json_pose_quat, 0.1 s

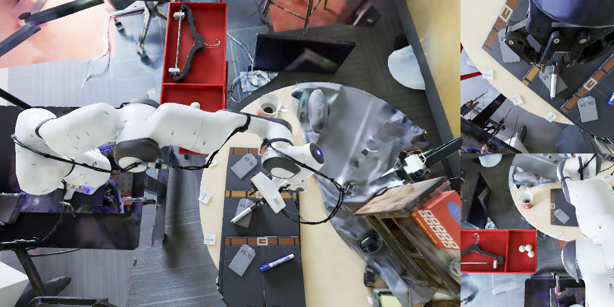R 653 -107 108, -46 -29 -84, 59 -81 -4, 34. Camera 559 -212 1197, 0 24 -97, 100 0 0
{"arm": {"position": [0.653, -0.107, 0.108], "rotation": [0.070, 0.910, 0.301, -0.278], "gripper": 0.034}}

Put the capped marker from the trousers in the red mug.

{"arm": {"position": [0.661, -0.128, 0.093], "rotation": [0.092, 0.909, 0.288, -0.286]}}
